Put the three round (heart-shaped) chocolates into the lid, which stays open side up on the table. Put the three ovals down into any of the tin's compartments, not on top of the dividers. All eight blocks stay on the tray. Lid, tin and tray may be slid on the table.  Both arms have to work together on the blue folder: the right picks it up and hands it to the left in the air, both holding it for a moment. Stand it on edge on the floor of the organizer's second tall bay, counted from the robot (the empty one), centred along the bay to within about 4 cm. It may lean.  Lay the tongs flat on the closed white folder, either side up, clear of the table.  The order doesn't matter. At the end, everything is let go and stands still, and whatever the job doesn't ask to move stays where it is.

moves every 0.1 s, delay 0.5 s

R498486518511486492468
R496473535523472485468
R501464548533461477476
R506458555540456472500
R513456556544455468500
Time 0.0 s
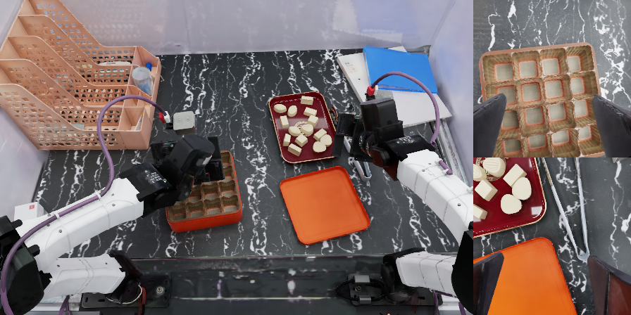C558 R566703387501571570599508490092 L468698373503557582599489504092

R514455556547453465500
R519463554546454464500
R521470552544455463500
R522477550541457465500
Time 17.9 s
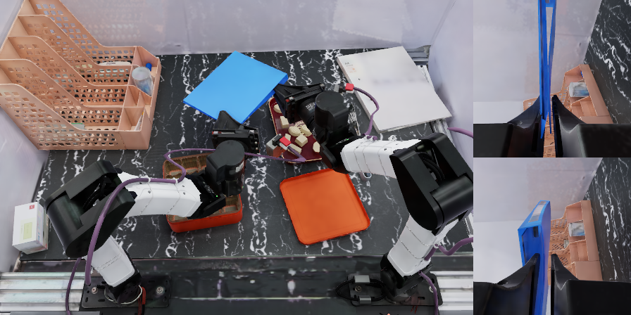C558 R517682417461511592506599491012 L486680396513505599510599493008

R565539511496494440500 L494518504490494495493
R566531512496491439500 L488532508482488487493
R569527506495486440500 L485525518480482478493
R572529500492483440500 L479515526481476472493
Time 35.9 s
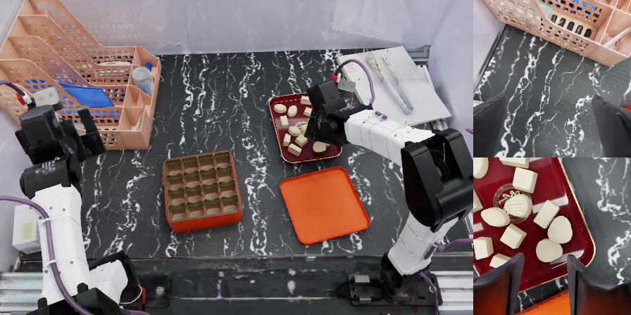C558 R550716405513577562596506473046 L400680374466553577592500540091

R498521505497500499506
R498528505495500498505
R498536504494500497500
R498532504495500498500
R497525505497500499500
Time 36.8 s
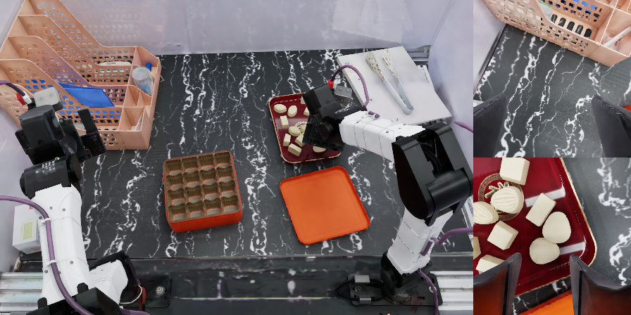C558 R550723404515580558596502472052 L400680374466553577592500540091

R498509503
R498510503
R498510503
R498510503
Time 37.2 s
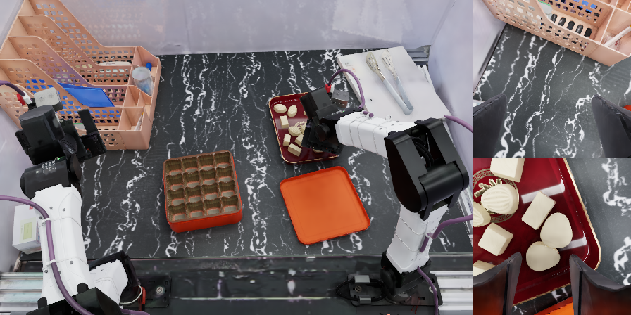C558 R550726404516581556596500472052 L400680374466554577592500540091

R499509502
R499504502
R499500501
hold
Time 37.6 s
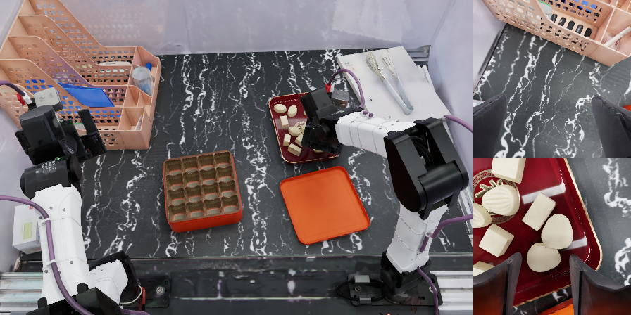C558 R550727405516581556596500472052 L400680374466554577592500540091

hold
hold
hold
R500501499499500500470
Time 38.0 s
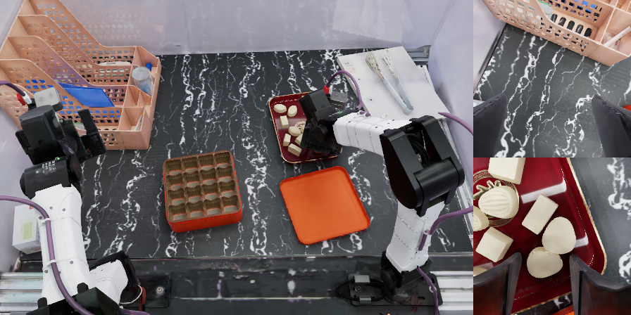C558 R550729405516581556596500472052 L400680374466554577592500540091

R500501499499500500470
R500501499499500500477
R500500499499500500488
R500500500499500500488
R500500500499500500488
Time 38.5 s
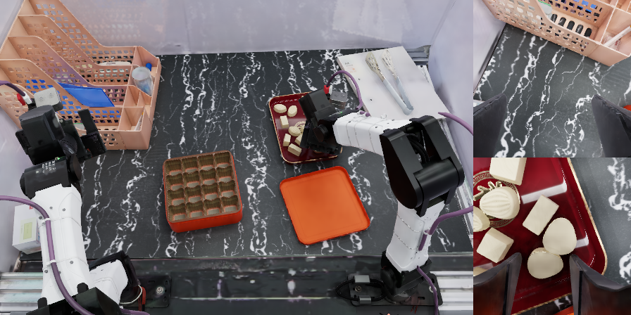C558 R550729405516581556596500472049 L400680374466554577592500540091

R501488497501500501490
R501476495503499502490
R503459488505498503490
R504443482508497504490
R510453460505495502490
R515474439500494500490
R514497432497493498490
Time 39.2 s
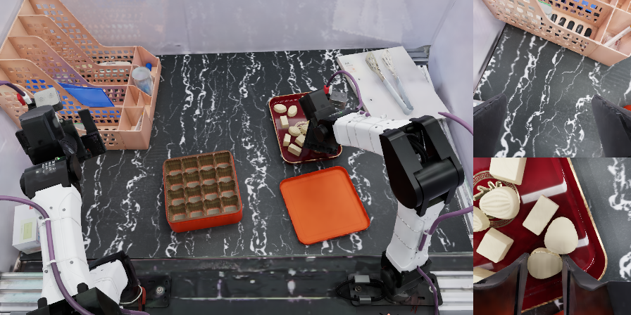C558 R550729405516581556596500472035 L400680374466554577592500540091

R510506438498493499490
R505512460500494500490
R502517477501496501490
R501522490
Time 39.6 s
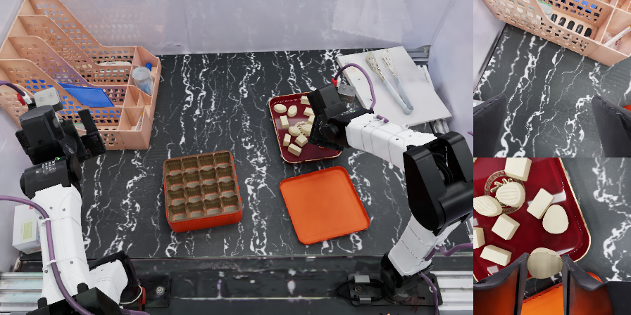C558 R551716400512578562597504475035 L400680374466554577592500540091

R499524497501499501490
R498520499501499501490
R498517499500499500490
R498509500
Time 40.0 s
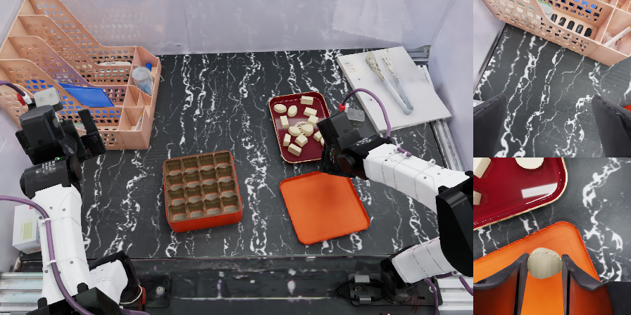C558 R555718382511580559598501481035 L400680374466554577592500540091

R497504501
R497500503502499502490
R497499503502499502490
R498499502
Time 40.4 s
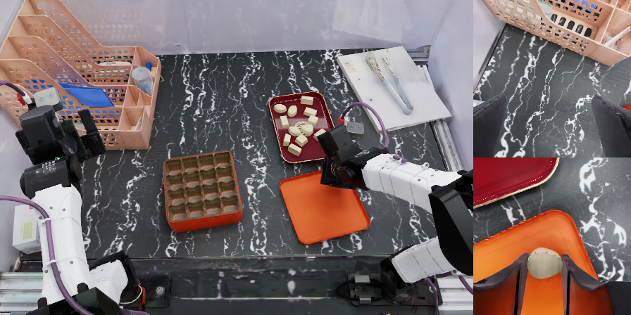C558 R557727378512582556598499482035 L400680374466554577592500540091

R498499502
hold
hold
hold
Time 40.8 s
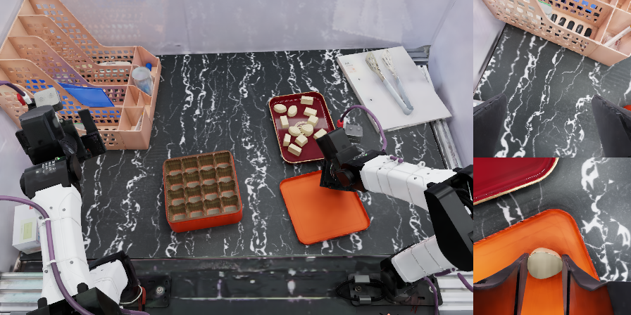C558 R557729378511582556598498482035 L400680374466554577592500540091

hold
hold
R501499500501501500514
R501499500501501500510
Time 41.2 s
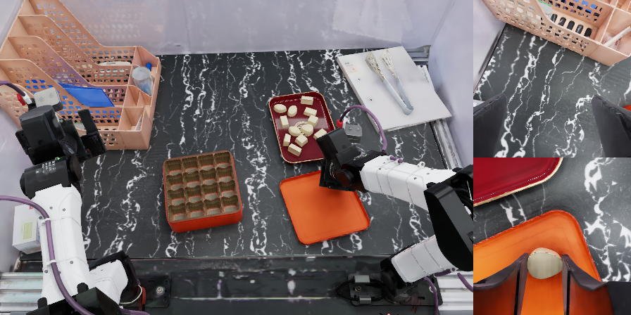C558 R556729378510582557599499483035 L400680374466554577592500540091

R501499500501501500508
R500498500
R500498501
hold
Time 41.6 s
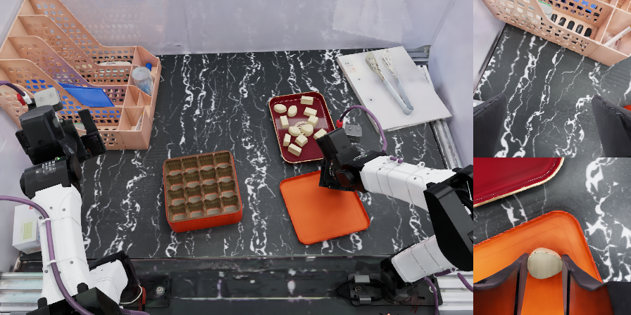C558 R556729378510582557599500483035 L400680374466554577592500540091

R501487498503500501500
R502476496505498501500
R500459506510496503500
R498450514513493502500
